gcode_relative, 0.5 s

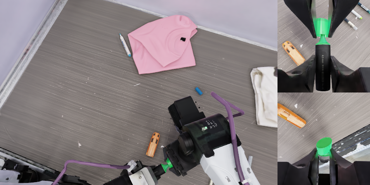R 198 -92 120, -9 -3 -100, -67 -74 8, 23. L 157 -56 110, 67 -67 -32, -68 -73 10, 26. Camera 148 -16 740, 32 12 -94, 34 -94 -1

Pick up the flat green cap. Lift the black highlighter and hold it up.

T1 G91 G1 X16.7 Y-15.6 Z-6.0 A1.2 B0.8 C0.2 S0.0
T2 G91 G1 X-12.5 Y14.1 Z-1.8 A0.3 B2.8 C-0.1 S0.0
